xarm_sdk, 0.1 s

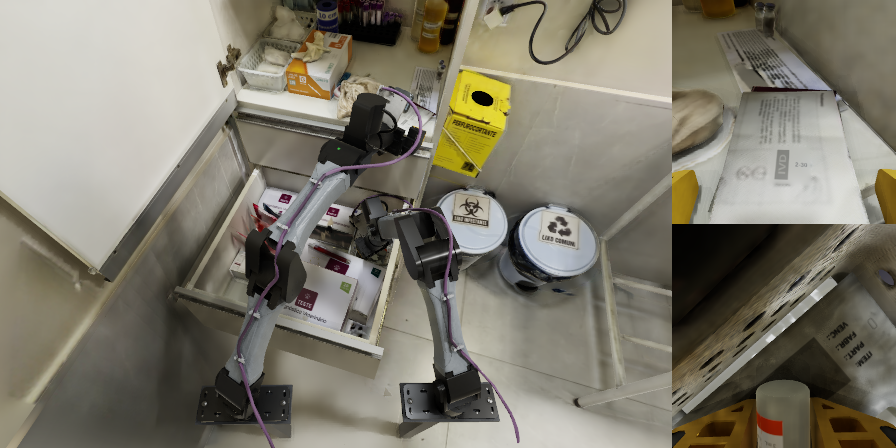R 462 -81 -410, 29 15 -95, 52 -86 3, 22. L 547 -140 18, 74 -60 -30, -63 -78 0, 88. Camera -128 9 590, 56 1 -83, -1 -100 -2
right.set_servo_cartesian([461.7, -80.6, -410.3, 178.4, -19.0, 31.7])
right.set_gripper_position(198)
left.set_servo_cartesian([546.9, -139.7, 17.9, -179.8, -72.8, -39.0])
left.set_gripper_position(803)

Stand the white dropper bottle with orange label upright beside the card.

right.set_servo_cartesian([456.3, -72.4, -360.7, 178.3, -20.3, 31.6])
right.set_gripper_position(0)
left.set_servo_cartesian([543.0, -136.5, 21.1, -178.9, -73.0, -40.0])
left.set_gripper_position(813)
